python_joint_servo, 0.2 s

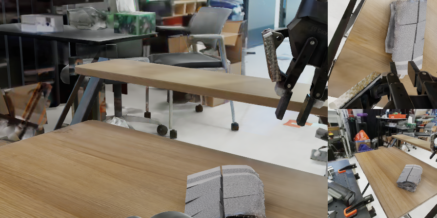R joints -23 43 9 -81 7 113 -51, 661 -134 152, -13 27 -96, -50 82 29, 24. Camera 104 -382 312, 75 61 -26, 63 -78 0
arm.servo_j([-0.394, 0.755, 0.156, -1.422, 0.126, 1.973, -0.886])
arm.gripper.move(0.024)

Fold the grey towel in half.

arm.servo_j([-0.367, 0.610, 0.130, -1.601, 0.085, 2.049, -0.844])
arm.gripper.move(0.023)
